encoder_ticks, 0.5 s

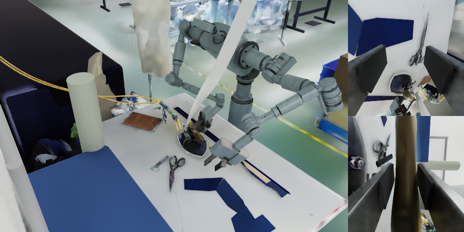R joints -13 113 -16 -74 -52 86 2, 380 187 113, 94 34 -3, 3 2 100, 34. L joints -102 17 82 -109 -128 35 -53, 507 498 150, 31 -48 -82, 70 -47 54, 56. Camera 1268 1301 1185, -46 -68 -56, -83 56 0
1901,3334,1867,1211,1457,3026,2068,34,891,2236,2977,806,589,2444,1442,56

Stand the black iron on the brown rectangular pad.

1876,3318,1905,1188,1423,3006,2041,0,891,2236,2977,806,589,2444,1443,55
